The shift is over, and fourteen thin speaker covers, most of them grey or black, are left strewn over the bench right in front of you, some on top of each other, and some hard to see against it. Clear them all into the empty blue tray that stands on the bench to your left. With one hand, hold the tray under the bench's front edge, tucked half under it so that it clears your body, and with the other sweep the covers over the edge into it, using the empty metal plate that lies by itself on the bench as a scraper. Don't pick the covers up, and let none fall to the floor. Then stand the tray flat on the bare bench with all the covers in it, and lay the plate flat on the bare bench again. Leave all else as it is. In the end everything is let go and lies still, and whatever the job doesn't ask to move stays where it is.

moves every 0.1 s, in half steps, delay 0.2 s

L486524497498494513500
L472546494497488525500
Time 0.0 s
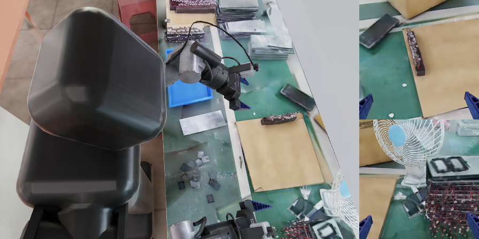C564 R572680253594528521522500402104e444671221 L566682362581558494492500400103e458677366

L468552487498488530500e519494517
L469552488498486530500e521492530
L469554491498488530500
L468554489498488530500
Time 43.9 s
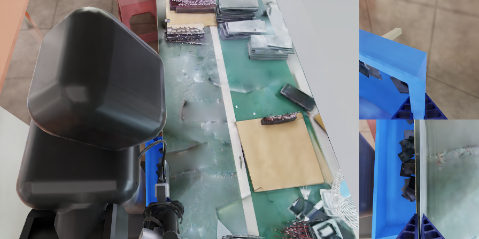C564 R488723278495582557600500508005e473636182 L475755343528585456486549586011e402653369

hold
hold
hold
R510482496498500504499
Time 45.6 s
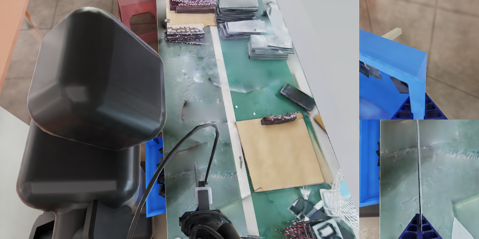C564 R516686266494586551600502507002e485606180 L475755343528585456486549586011e402653369

hold
hold
hold
L499500528
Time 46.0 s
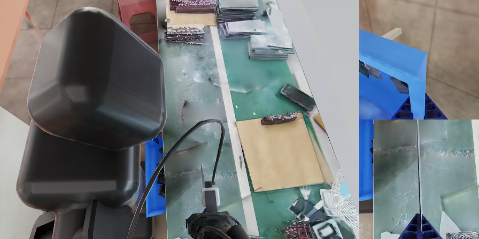C564 R520682265496586550600500507002e485604180 L475755343528585456486549586011e402653369

L497500558
L497502578
L497502572
L497502572
L497500572
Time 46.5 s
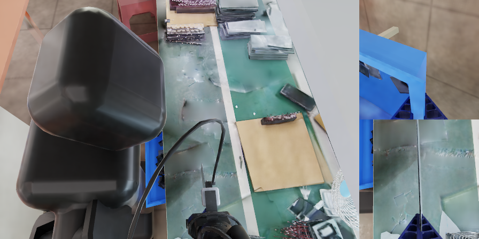C564 R520682265496586550600500507002e485604180 L474755354528585456486549586011e403651376

L496500573
L496502573
L496502573e515504519
L497502572e517506517
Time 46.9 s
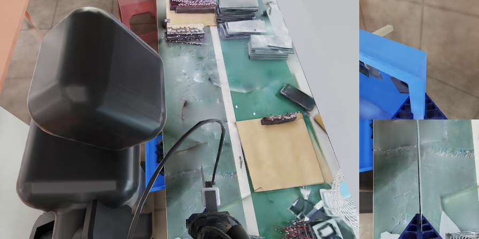C564 R520682265496586550600500507002e485604180 L473755368528585456486549586011e406650383

L498500574
L498500574
L497500572
L496500571
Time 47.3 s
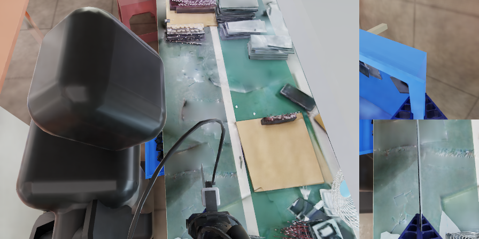C564 R520682265496586550600500507002e485604180 L472755383528585456486549586011e409651388

L496500573
L496500573
L483500566
L468500559
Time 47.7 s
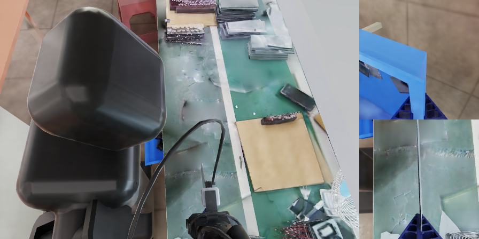C564 R520682265496586550600500507002e485604180 L471755397528585456486549586011e414651393

L447500534
L437500516
L428500503
L429500501
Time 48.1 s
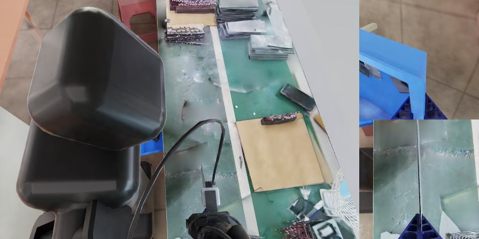C564 R520682265496586550600500507002e485604180 L463755407528585456487549586011e417651396

L429500501
L428498500
L429494501
L431490500
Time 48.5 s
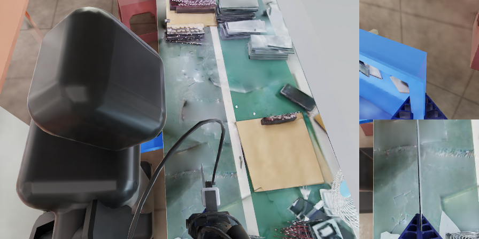C564 R520682265496586550600500507002e485604180 L449755407528585456487549586011e413649393

R505512509502498493499 L442466503
R514524517503496486499 L455446505
R505522517504498490499 L472454505e468474484
R504520516503498492499 L486450505e469472485
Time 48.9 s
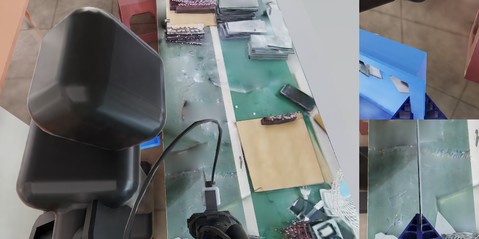C564 R522683265500586550600496508002e485605180 L436751407528585456486549586011e408645392

R508522517503496489499 L498434507
R505522520506496489499 L498428507
R507524519505498487499 L511432509
R508526520505496487499 L522434512
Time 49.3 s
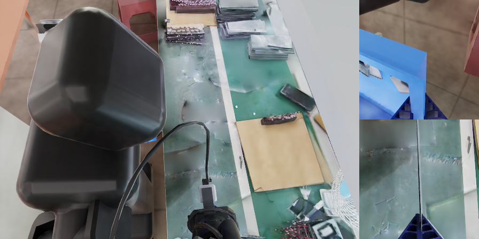C564 R524688269506585553599487510002e486609180 L433739408528585456485549586011e401638390

R504522518504496490499 L522444512
R508526520505496487499 L535464514
R512532524506496483499 L553478518
R511536526506496483499 L569488520
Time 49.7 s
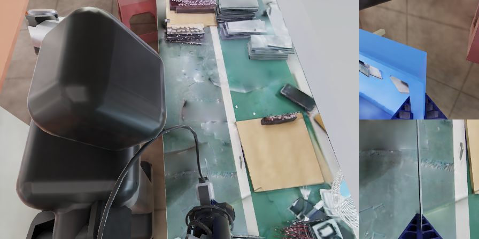C564 R527693272513582555596476512002e486615180 L438727410528585456485549586011e398631391

R512536524506496483499 L569496520
R511534526506496483499 L567500518
R512536524506494483499 L566500517
R514536526506494483499 L566500517
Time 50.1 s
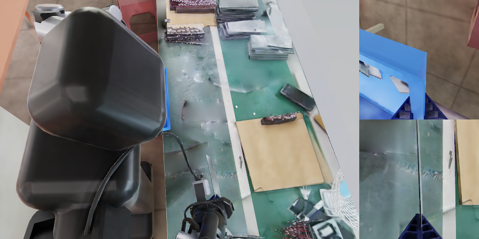C564 R531700278523577559591462514002e484625182 L451725414528585456485549586011e403631396

R514536523505496482499 L566500517e535524522
R512534524506496483499 L566500517e538524522
R512536524506496483499 L572498520
R515536524505496482499 L569500520
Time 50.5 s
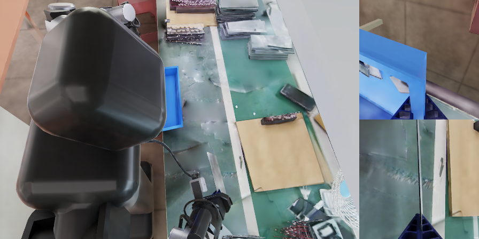C564 R534706283531571563584448516002e481636184 L464725418528585456485549586011e410634401

R512538524506494483499 L567500518
R512538521505496485499 L566500520
R514538517505496485499 L566500520
R512534516505496487499 L565500518
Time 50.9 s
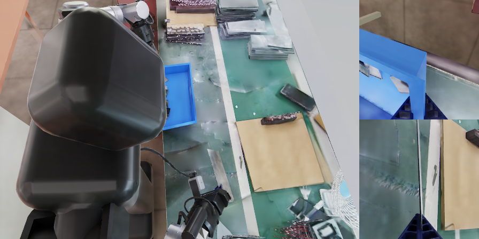C564 R538714288538563567575436517002e477645189 L479725422528585456486549586011e419637407

R510532507502500490499 L559500515
R504520504 L539500509
R504518502502500496499 L530506508504500502490
R507516502 L527512508507500502490
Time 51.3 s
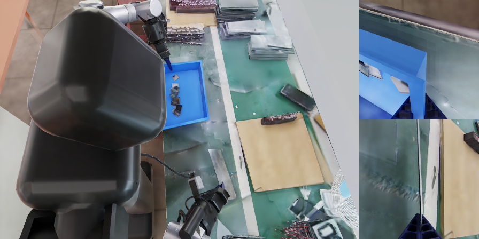C564 R540720291543558569569430517002e474652193 L491725426528585456486549586011e429640411

R504518502500500497499 L528510506506502500490
R503512503 L521508505
R501510501503498497499 L513510505506500500490
R501510501 L504512502508500500490
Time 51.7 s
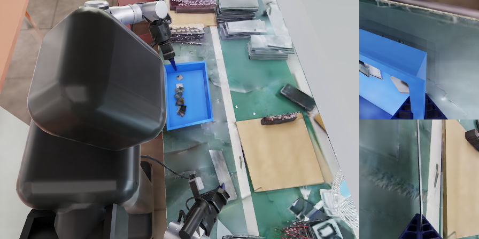C564 R542723291544557569567428516002e473654194 L496727427527587459486546588011e432641412

R501510501 L500512497506500500490
R503506503500500497499 L497514500506500500490
R503508503 L497516500507500502490
R501508501 L497514497506500503490
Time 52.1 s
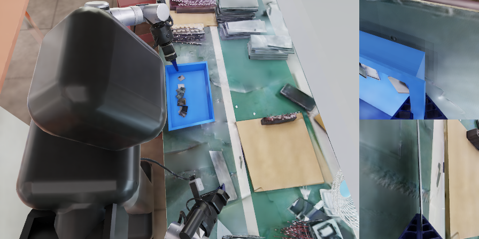C564 R542726291545556570566427516002e473655195 L498729428528589464486541590012e432641412

R503506500 L497512497504500502490
L499508499e497512491
L499504499e499510493
hold
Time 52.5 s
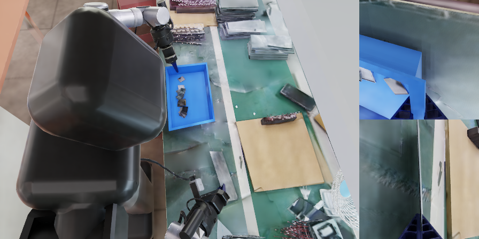C564 R543727291545555570566426516002e472656196 L497732428527591467485538591012e431642411

hold
hold
R499500501501500499540 L501498501500500500534
R499500501501500499540 L501498501500500500534
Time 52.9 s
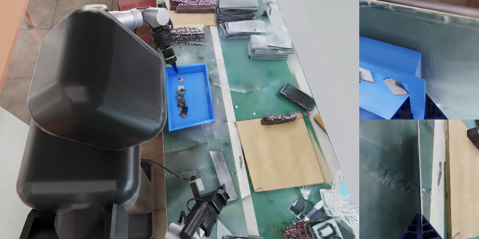C564 R543727291545555570566426516002e472656196 L497732427526591467485538592012e431643410

R500500500500500500540 L500500500500500500526
R503498500500500500528 L499500501500500500507
R500498500500500500515
R499500499500500500505
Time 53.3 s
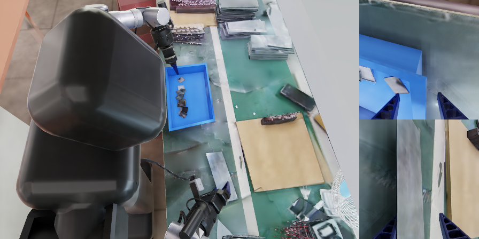C564 R543727291545555570565426516050e472656196 L498732427527591467485538591044e431643410

hold
hold
hold
R487500498 L493482507
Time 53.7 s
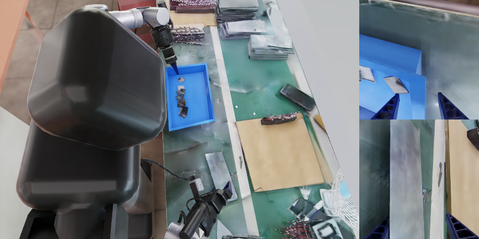C564 R543727291545555570566426516060e472656196 L498732428527591467485538591045e431643410

R473500495 L488462514
R465498492 L488454517
R463498491 L488456514
R463496491 L493446507
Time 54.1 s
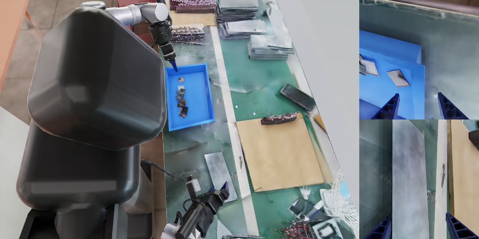C564 R539727290545555570565426516060e469656195 L496727429527590467485538591045e429640411

R463496491 L497434500
R473470495 L506422492
R483446497 L509416483
R494424500e505464470 L512414480
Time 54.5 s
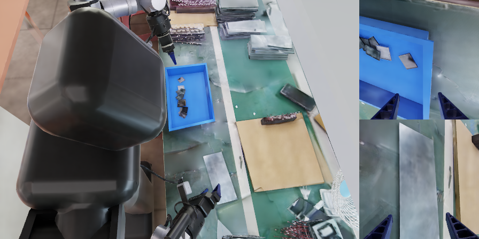C564 R532726288545555570566426516060e462654193 L495714430527590467485538591045e426633413

R496414501e513458468 L512416480
R498444504 L507452490e493490498
R501482504 L501488499e497506497
hold
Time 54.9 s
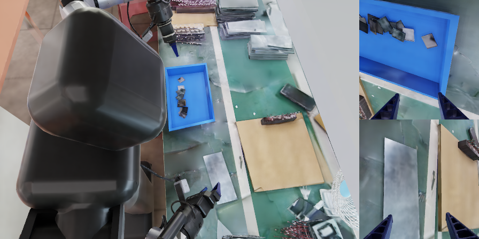C564 R530712288545555570565426516060e462648188 L497698427527590467485538591045e422626414

hold
hold
hold
hold
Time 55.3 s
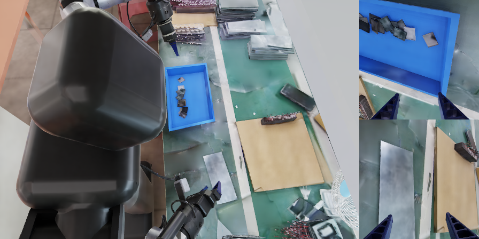C564 R530711288545555570565426516060e462647188 L498697426527591467486538591045e422627413

hold
hold
hold
hold
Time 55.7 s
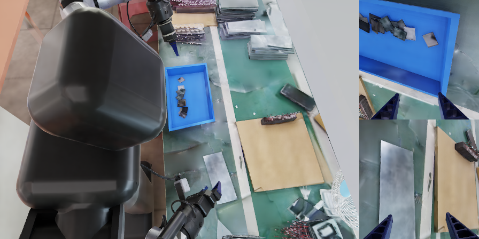C564 R530711288545555570565426516060e462647188 L498697426527591467485538591045e422627413

hold
hold
hold
hold
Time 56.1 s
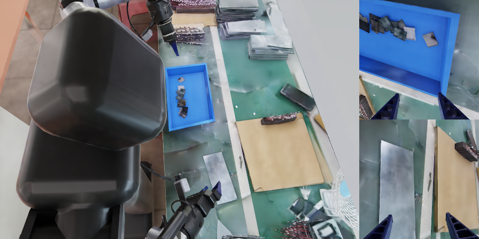C564 R530711288545555570565426516060e462647188 L498697426527591467485538591045e422627413

hold
hold
hold
hold
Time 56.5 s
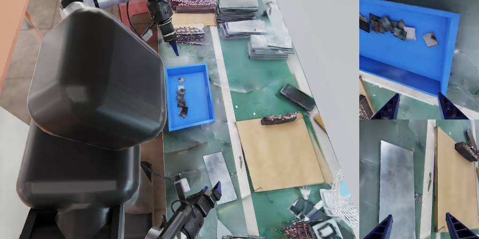C564 R530711288545555570565426516060e462647188 L498697426527591467485538591045e422627413

done
